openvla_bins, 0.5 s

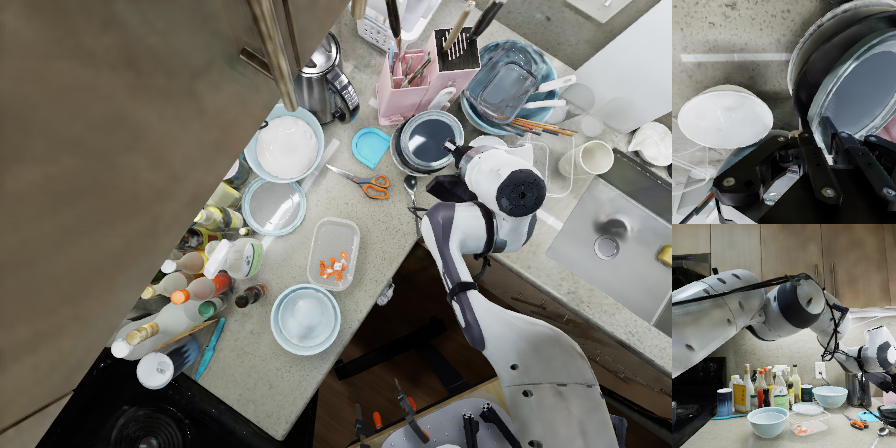R 311 -185 742, 10 -40 91, -85 -51 -13, 13. Camera 861, 0 -6 -100

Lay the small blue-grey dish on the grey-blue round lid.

82 156 111 124 119 106 0
